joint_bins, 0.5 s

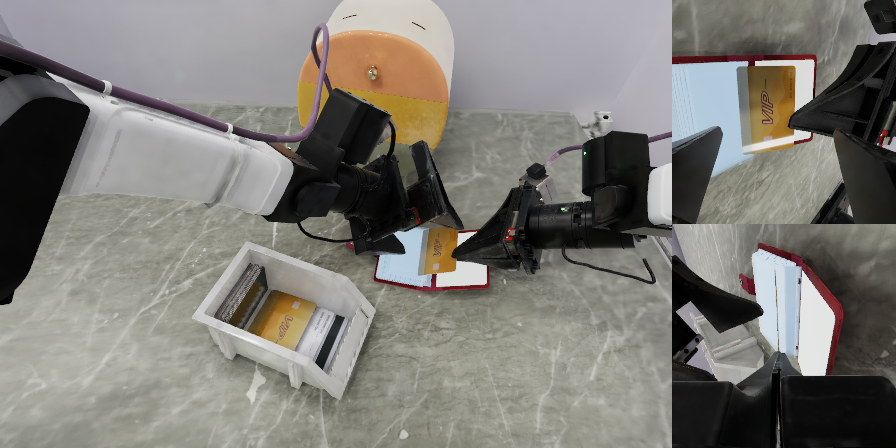R joints -7 106 49 -5 -51 27, 345 -202 49, 39 74 -55, -12 -54 -83, 0. L joints -44 126 85 5 16 -53, 358 -148 69, 36 -74 -57, -15 -65 74, 91. Camera -14 -20 501, 66 -1 -75, 1 -100 3

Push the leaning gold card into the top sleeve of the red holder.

129 138 118 165 112 146 0 128 128 128 128 128 128 254
